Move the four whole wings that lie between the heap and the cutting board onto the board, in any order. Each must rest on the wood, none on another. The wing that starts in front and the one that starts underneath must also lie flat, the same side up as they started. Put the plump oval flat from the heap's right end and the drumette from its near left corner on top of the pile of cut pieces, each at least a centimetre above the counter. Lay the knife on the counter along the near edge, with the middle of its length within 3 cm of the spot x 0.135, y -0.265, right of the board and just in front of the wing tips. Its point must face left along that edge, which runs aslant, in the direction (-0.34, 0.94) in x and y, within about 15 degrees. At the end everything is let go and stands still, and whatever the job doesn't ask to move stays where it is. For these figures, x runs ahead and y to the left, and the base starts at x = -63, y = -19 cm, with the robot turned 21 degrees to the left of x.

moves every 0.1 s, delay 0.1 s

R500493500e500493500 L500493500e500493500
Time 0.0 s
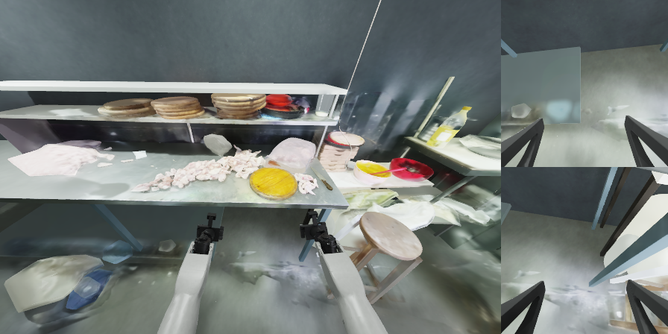C536 R587687364505560580599485504089e583659213 L450692362495563578599511497089e455659212 E500536

R500484500e501486500 L499485500e500486500
R500478500e501480500 L499479500e500480500
R501477500e501477500 L500477500e500477500
R501477500e501477500 L500476500e500477500
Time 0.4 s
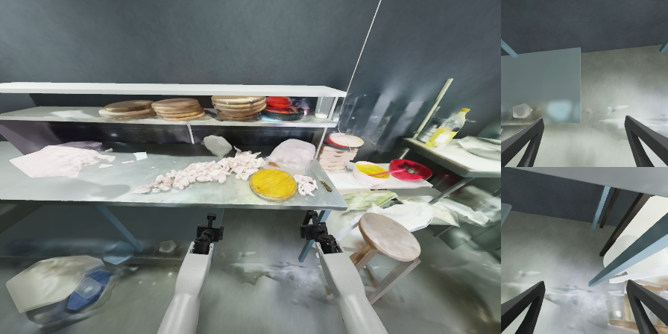C536 R583685367506560579599485504089e578657215 L446690366496563577599511496089e450657216 E500536

R501476500e501477500 L499476500e499477500
R501476500e501477500 L500476500e500477500
R500476500e501477500 L500476500e500477500
R500477500e501477500 L500476500e500477500
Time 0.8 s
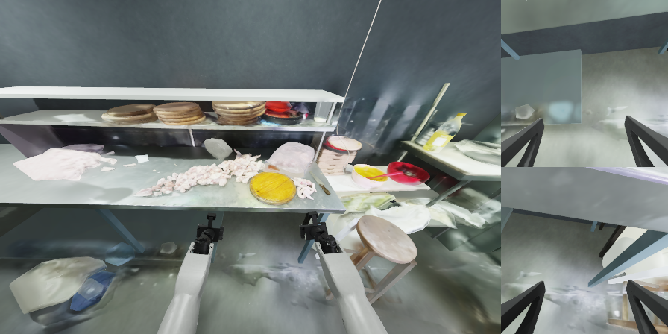C534 R582677368506560579599485504089e577650216 L445682367496563577599511496089e449650216 E500536

R501477500e501477500 L499477500e500477500
R501476500e501477500 L499477500e500477500
R501476500e501477500 L500476500e500477500
R501477500e501477500 L500476500e500477500
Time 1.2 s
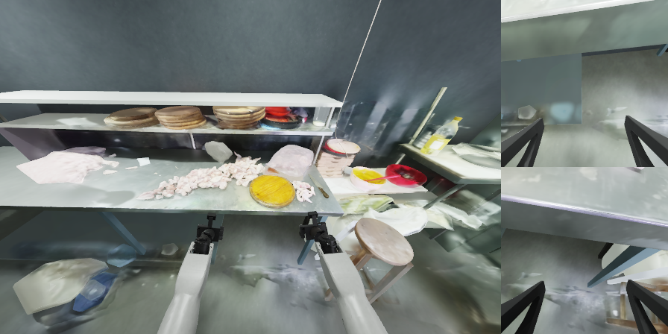C536 R584682364506560580599485504089e580655213 L447687363495563577599511497089e452655212 E500536

R500477500e501477500 L500476500e499477500
R500476500e501477500 L500476500e499477500
R501476500e501477500 L499477500e500477500
R501476500e501477500 L499477500e500477500
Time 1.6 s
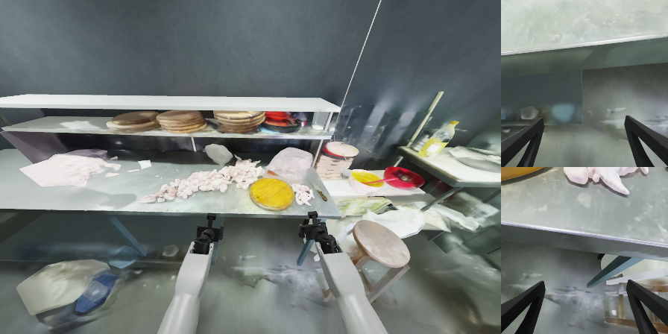C536 R583684366505560580599485505089e581656214 L446689363494563577599511498089e453656213 E500536

R500477500e501477500 L500476500e500477500
R500477500e501477500 L500476500e500477500
R500477500e500477500 L500476500e500477500
R501476500e500477500 L500476500e500477500
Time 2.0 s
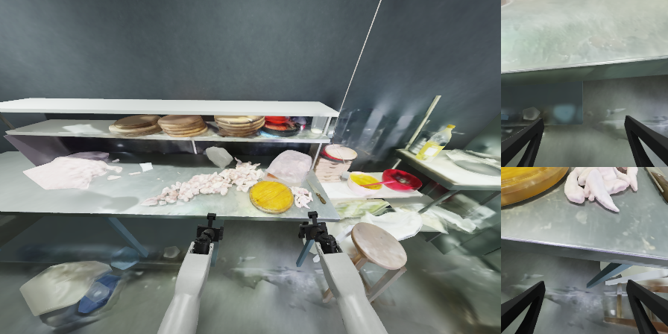C536 R580679362506560579599485504089e576651210 L444684361496563577599511496089e448651211 E500536

R500476500e501477500 L500476500e500477500
R500477500e501477500 L499476500e500477500
R501477500e501477500 L499476500e500477500
R500477500e500477500 L500476500e500477500
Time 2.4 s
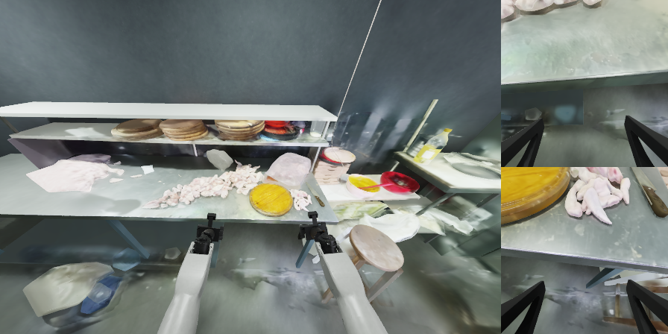C536 R582688365505560580599485505089e578660214 L445693363495563577599511497089e450660213 E500536

R500476500e500477500 L501477500e500477500
R500476500e501477500 L500477500e500477500
R500477500e501477500 L500477500e500477500
R500477500e501477500 L500477500e500477500
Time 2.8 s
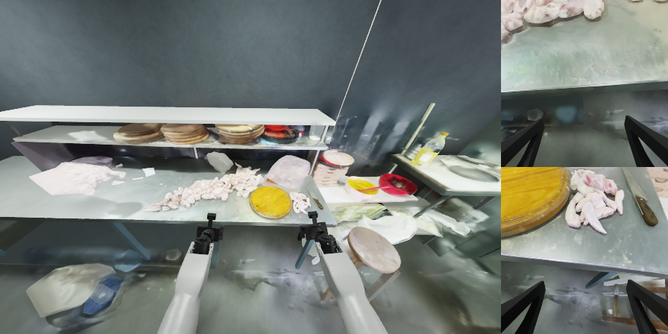C536 R582687360506560579599485504089e577660208 L445692359496563577599511496089e449660209 E500536

R500477500e500477500 L500477500e500477500
R501476500e500477500 L500477500e500477500
R500476500e500477500 L500477500e500477500
R500477500e501477500 L500477500e500477500
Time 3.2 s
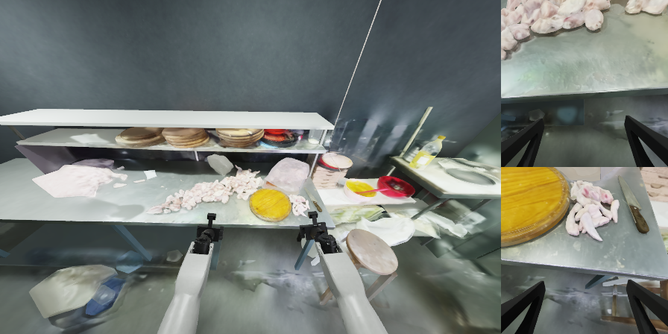C536 R587687366506560579599485504089e582659214 L450691364495563577599511497089e454659214 E500536

R500477500e501477500 L500477500e500477500
R501482500e501483500 L500482500e500483500
R501489500e500490500 L500489500e500490500
R500496500e500495500 L500495500e500495500
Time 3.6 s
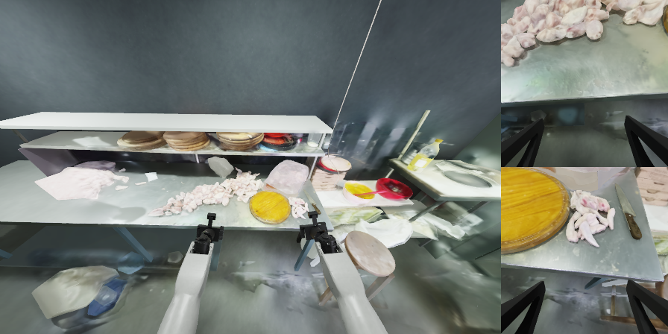C536 R585681361505560580599485505089e582654210 L448686360495563578599511497089e453654209 E500536

Re500497500 Le500497500
Re501497500 Le500497500
Re501497500 Le500497500
hold
hold
hold
hold
R500498500
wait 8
R518497489496500500500 L487495490
R537495478492500500500 L474490481499500499500
R559493467489501499500 L462488474498499499500
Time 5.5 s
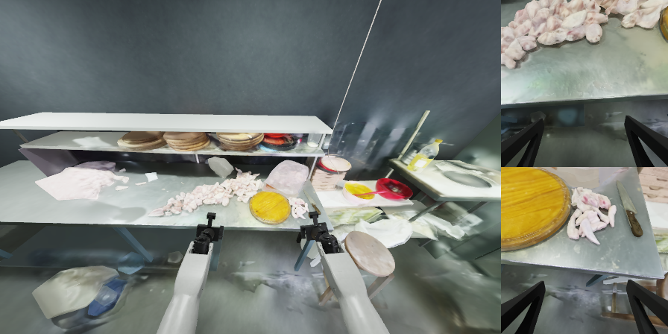C536 R587682359504564577599487506089e584654209 L447684358496562578599510496089e452654208 E500536

R568493462487501499500 L458490471497498499500
R564493460486500500460 L465489472
R564493460486500500460 L467487473498500499500
R569493456484500501469e644423479 L466488472498500498500
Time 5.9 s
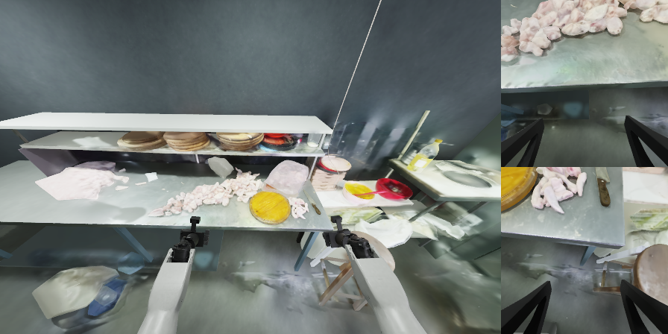C536 R611679346504575566599489506055e605649202 L430680347496565576600508498089e443653198 E500536

R584491446480500501489e654402478 L464488473498500498500
R603490434476501502500e660382476 L463488472498499499500
R619488425472501502500e664361476 L466488472498500499500
R631486416469502503500e662344477 L466488472498500499500e473486477
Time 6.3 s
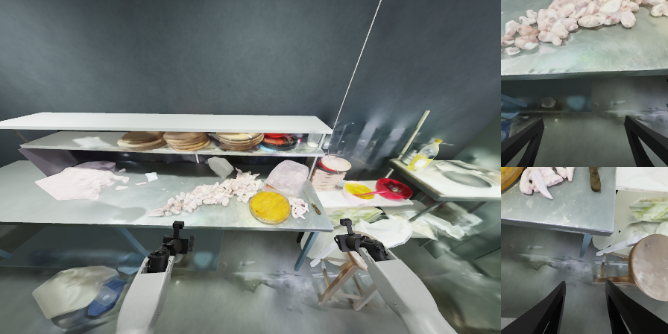C536 R621680339502579561599492508043e624639198 L415675336497567575600505499089e434650190 E500536

R642483409466503504500e656331479 L466489473497500499500
R642489406467503505500e644328481 L464488473497499499500
R643495403467503505500e631328483 L464487473
R634502406471503504500e617335487 L467488473498500498500
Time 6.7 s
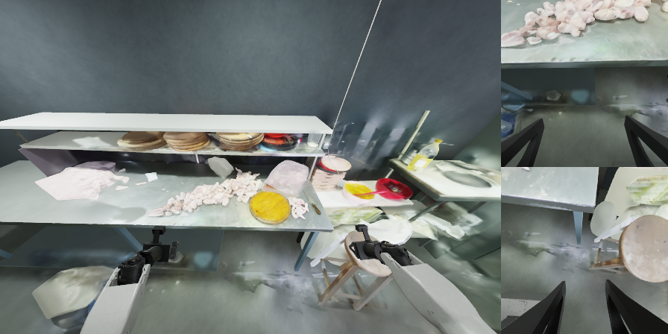C536 R636681328500586552600495508043e642625193 L401670326498569573600503500089e425645182 E500536

R623508410474503503500e601346491 L467490472498500498500e473480476
R605505423477502503500e587359499 L466488474498499498500e473479478
R586501438481501503500e574374507 L467488474
R567497453484501502500e559394511 L481493485
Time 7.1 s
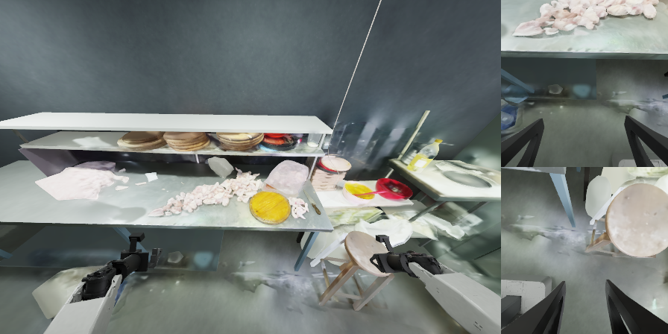C536 R654685314500591541600497506043e657606189 L387666316499571571600500502089e418639175 E500536

R552495466488500502500e546414514 L496498494
R537495477491500501500e533434514 L505501500
R525496486494500500500e522454512 L503499501
R513497492497499499500e511474508 L501498501
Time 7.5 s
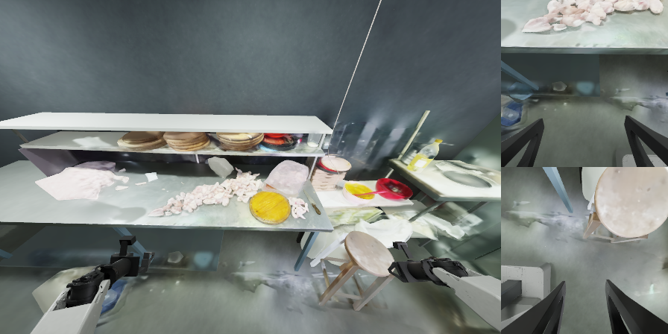C536 R667684307499595532600499505043e667590190 L385666314499571570600500502089e415637172 E500536

R504498497 L500497501
R498501498 L500498501
R497501498 L501498501
hold
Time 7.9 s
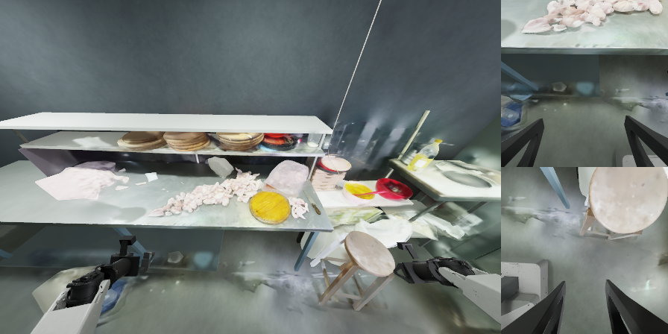C536 R668684306500595531600498506043e669585191 L385666314499571570600500501089e416637172 E500536

hold
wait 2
B505502500
B509504499
B514507499
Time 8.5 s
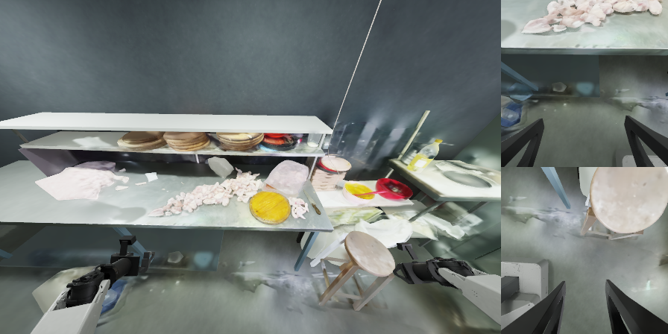C536 R668684306500595531600498506043e669585192 L385665315499571570600500501089e415637173 E500536

B517509499
B518510500
B518510500
B518510500
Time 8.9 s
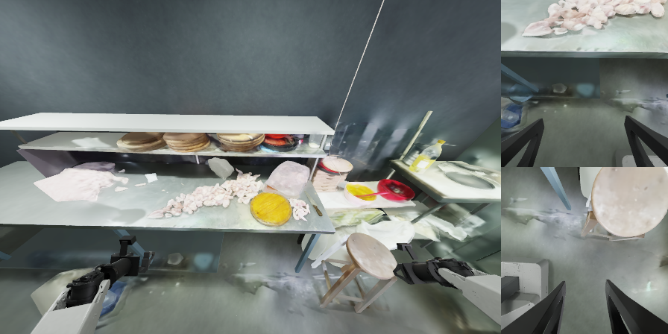C536 R667686309500595531600498506043e668587194 L385668318499571570600500501089e414639176 E500536

B518510500
B518510499
B518510499
B518510500
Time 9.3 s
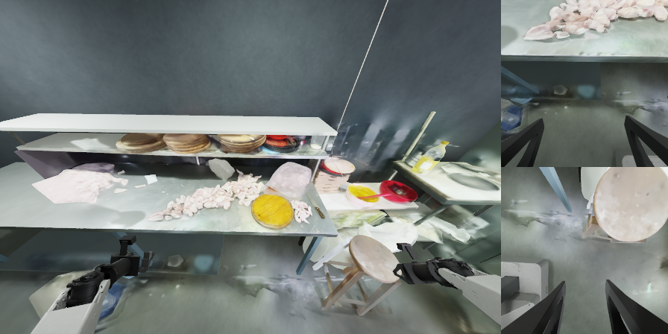C536 R667685308500595531600498505043e667586194 L385667320500571570600500500089e413639178 E500536

B518510499
B518510499
B518510499
B518510499
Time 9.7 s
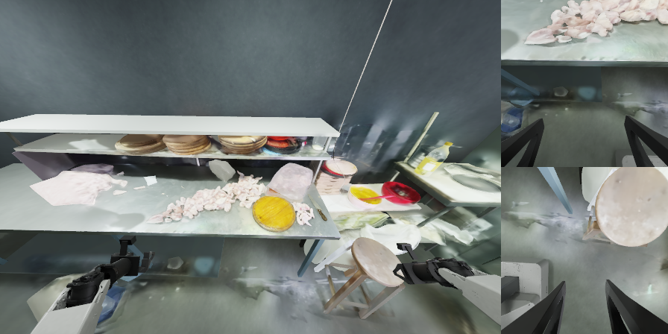C536 R666687309500595531600498506043e667588194 L384668318499571570600500501089e414640176 E500536

B518510500
B518510500
B518510499
B518510499
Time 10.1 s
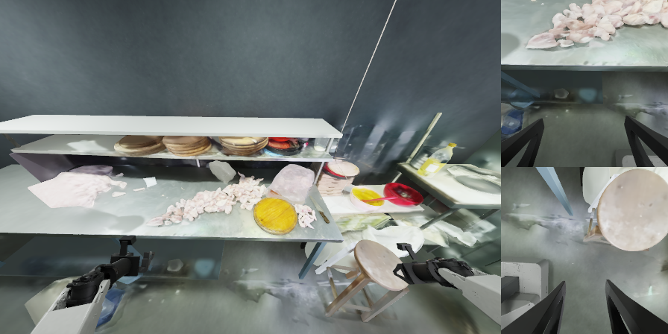C536 R668686309500595531600498506043e668587195 L385668319499571570600500501089e415640177 E500536

B518510499
B518510499
B518510500
B518510500
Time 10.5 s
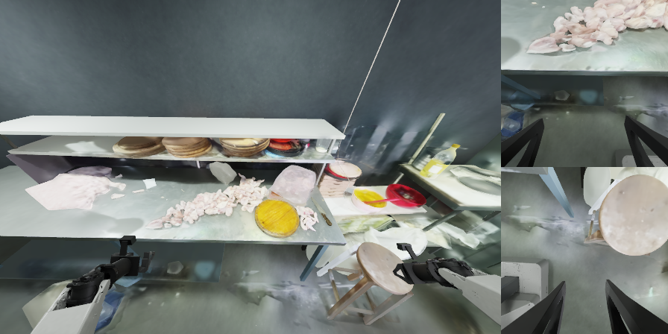C536 R667687308500595531600498505043e667588193 L384668318500571570600500501089e413640176 E500536

B518510499
B518510499
B518510499
B518510499
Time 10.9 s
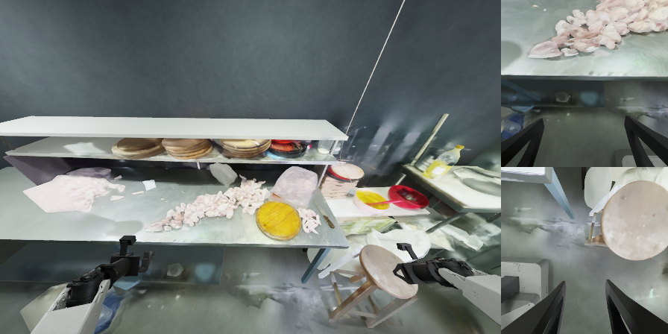C536 R666687309500595531600498505043e667589194 L384669318499571570600500501089e413641176 E500536

B518510500
B518510500
B518510499
B518510499
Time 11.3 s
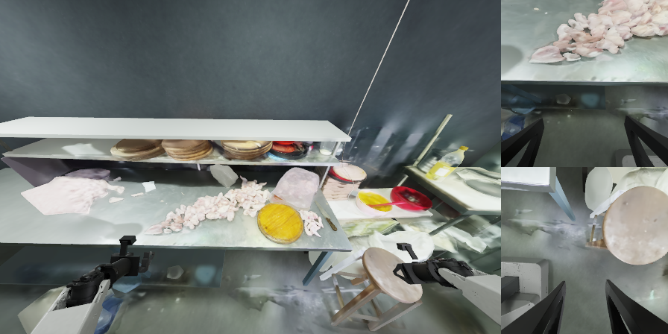C535 R668688309500595531600498506043e669589194 L385669318499571570600500501089e415641176 E500536

B518510499
B518510499
B518510499
B518510500
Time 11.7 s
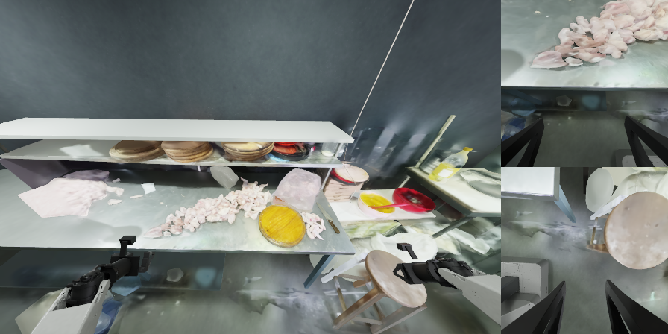C535 R669683312500595531600498506043e670585198 L386665320499571570600500502089e417637178 E500536

B518510500
B518509499
B518509499
B518510499
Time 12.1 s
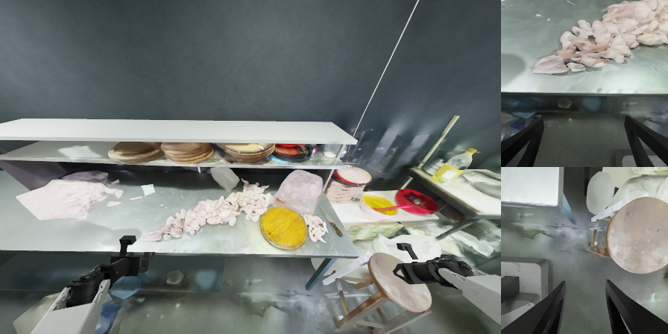C536 R668687310500595531600498506043e669588196 L385668318499571570600500502089e416640176 E500536

B518510499
B518510500
B518510500
B518510499
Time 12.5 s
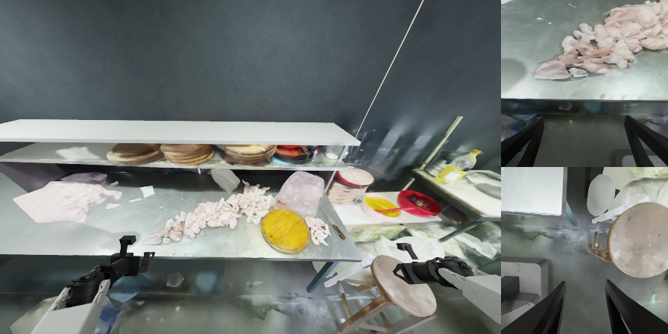C536 R666688313500595531600498506043e668589199 L384669322499571570600500501089e414641180 E500536

B518510499
B518510499
B518510499
B518510500
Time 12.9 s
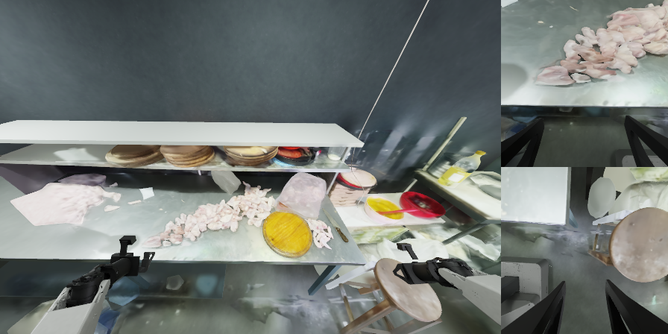C536 R669684303500595531600498505043e668586188 L386666315500571570600500500089e415638173 E500536

B518510500
B518510499
B518510499
B518510499
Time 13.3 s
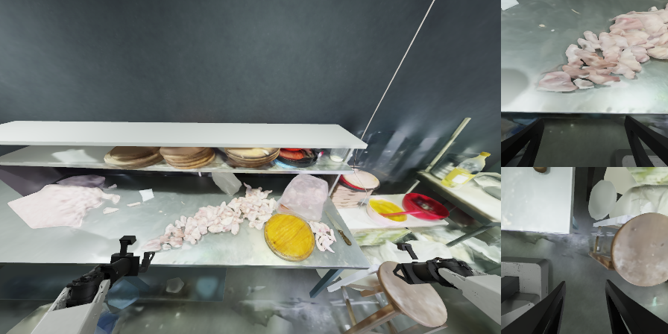C536 R662685312500595531600498505043e663586197 L380667323500571570600500501089e409639181 E500536

B518510500
B518510500
B518510499
B518510499
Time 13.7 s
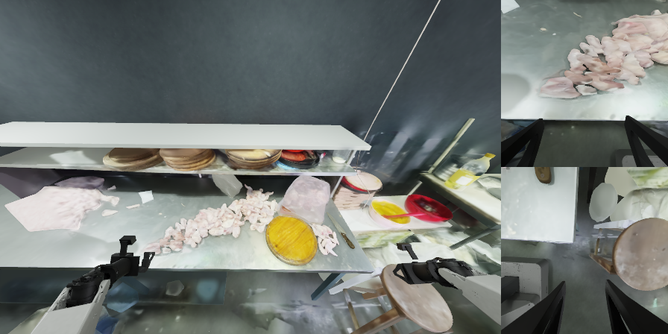C536 R666686309500595531600498506043e667587194 L383667318499571570600500501089e413639176 E500536

B518510499
B518510499
B518510499
B518510499
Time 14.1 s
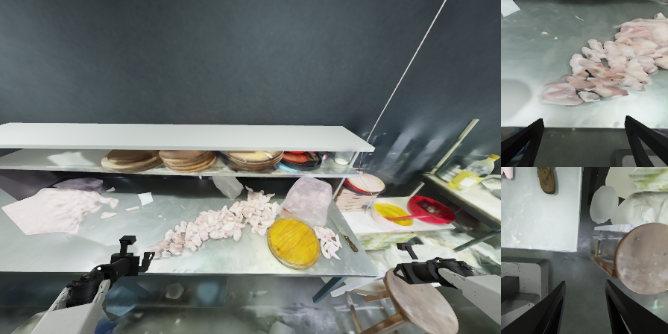C535 R666686309500595531600498505043e667587195 L384667320500571570600500501089e413639178 E500536

B518510500
B518510500
B518510499
B518510499
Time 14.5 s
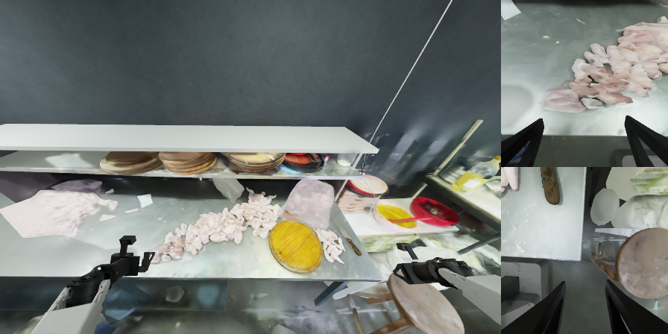C536 R667690310500595531600498506043e668592195 L384672318499571570600500501089e414644176 E500536

B518510499
B518510499
B518510499
B518510500
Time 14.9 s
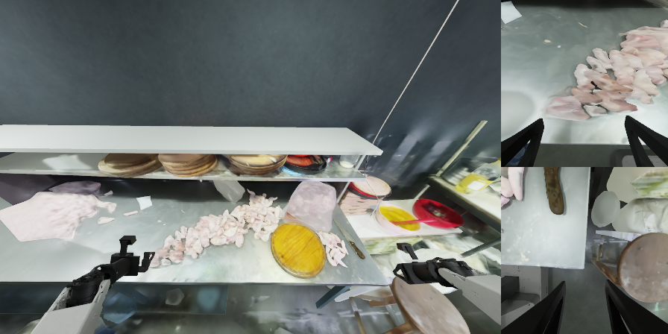C535 R666685313500595531600498506043e667587198 L383667322499571570600500501089e414639180 E500536

B518510500
B518510499
B518510499
B518510499
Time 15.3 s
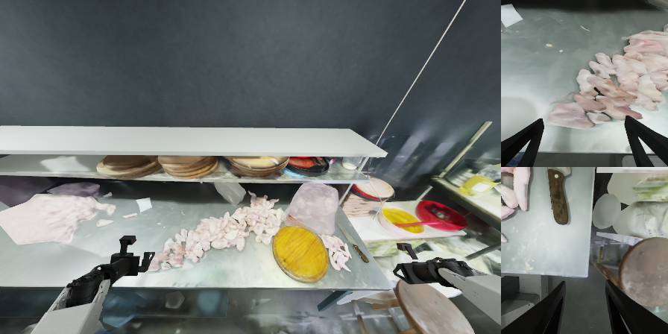C535 R666683306500595531600498505043e666585192 L384665317500571570600500500089e413637175 E500536

B518510499
B518510500
B518510500
B518510499
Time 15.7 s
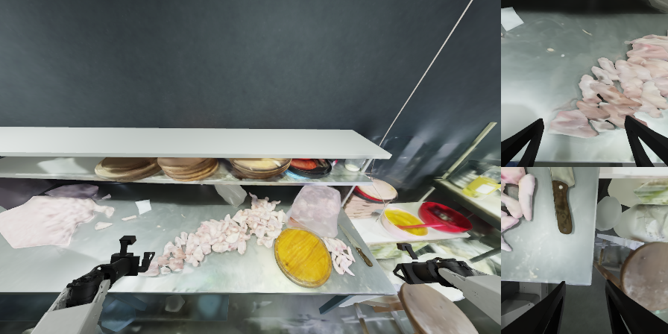C536 R669687308500595531600498505043e669588193 L387669320500571570600500500089e415640178 E500536

B518510499
B518510499
B518510499
B518510499
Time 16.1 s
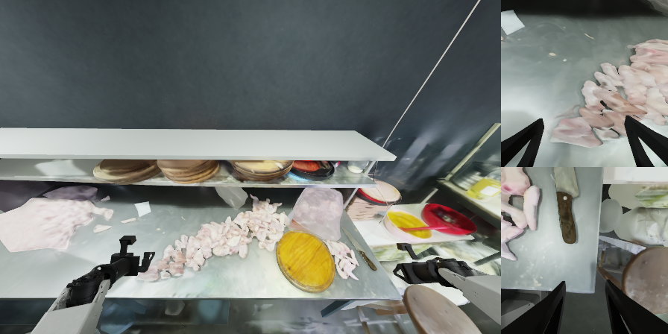C536 R665686310500595531600498505043e666587196 L383667321500571570600500501089e412639179 E500536

B518510500
B518510500
B518510499
B518510499
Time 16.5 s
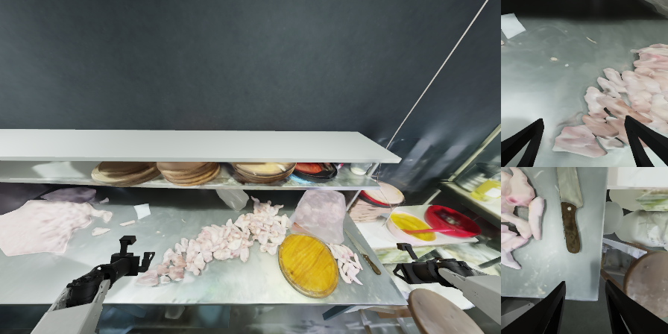C536 R669685310500595531600498505043e670586195 L387667320499571570600500501089e416639178 E500536

B518510499
B518510499
B518510499
B518510500
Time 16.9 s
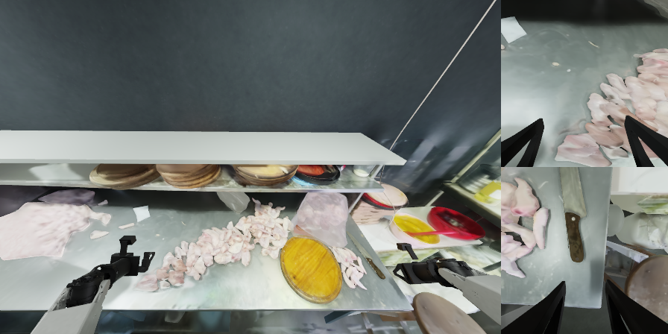C535 R667683314500595531600498506043e669584199 L385665321499571570600500502089e415637179 E500536

B518510500
B518510499
B518510499
B513508500
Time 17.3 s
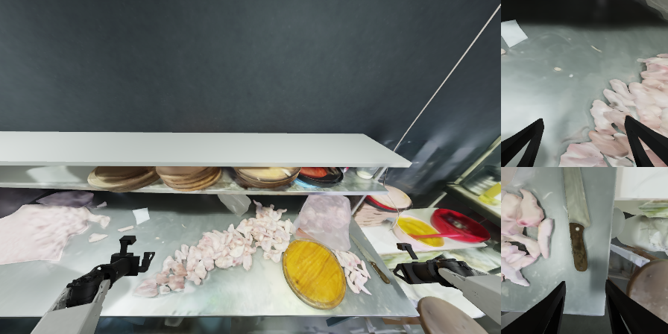C536 R664685307500595531600498505043e665586192 L382667317499571570600500501089e412638175 E500536

B509505500
B505503500
hold
hold
